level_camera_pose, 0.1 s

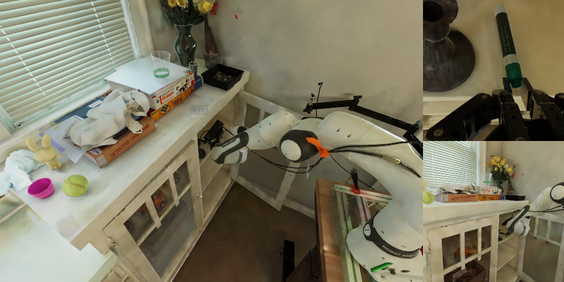R 8 898 905, -42 75 52, 55 -25 80, 18. Camera 932, 0 69 72, 100 0 0
R502724476458575552555475580018

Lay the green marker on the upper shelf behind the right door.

R499726477458574553557477579000
